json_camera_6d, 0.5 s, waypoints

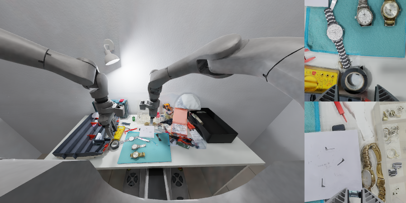R -4 173 714, -5 78 62, 11 -61 78, 16. L -245 200 542, 0 86 51, 4 50 -86, 48. Base. Camera 585, 0 -86 -50
{"right": {"position": [-0.004, 0.173, 0.714], "rotation": [-0.993, -0.108, 0.052, 0.107, -0.614, 0.782], "gripper": 0.016}, "left": {"position": [-0.245, 0.200, 0.542], "rotation": [0.999, -0.019, 0.034, 0.039, 0.505, -0.862], "gripper": 0.048}, "base": [0.000, 0.000, 0.000]}

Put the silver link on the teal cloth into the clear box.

{"right": {"position": [-0.013, 0.146, 0.759], "rotation": [-0.997, -0.078, -0.028, 0.029, -0.648, 0.761], "gripper": 0.011}, "left": {"position": [-0.245, 0.200, 0.542], "rotation": [0.999, -0.018, 0.033, 0.038, 0.506, -0.862], "gripper": 0.049}, "base": [0.000, 0.000, 0.000]}
